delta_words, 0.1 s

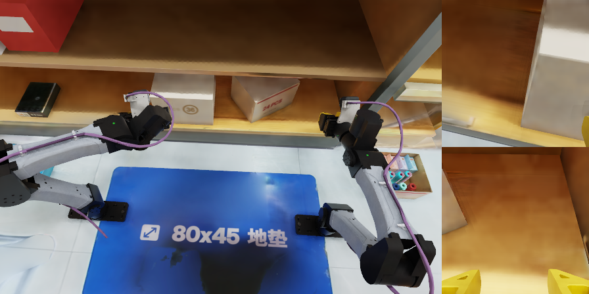R 384 681 492, -4 41 91, 100 1 3, 40. L -228 674 490, -11 48 87, 99 -4 16, 92. Camera 914, 2 88 47, 100 -2 0

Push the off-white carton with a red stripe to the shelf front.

R left 9 up 1 away 35 tipaway 8 ccw 1 close 17 L left 50 up 4 near 12 tipnear 1 ccw 4 tipleft 3 open 1
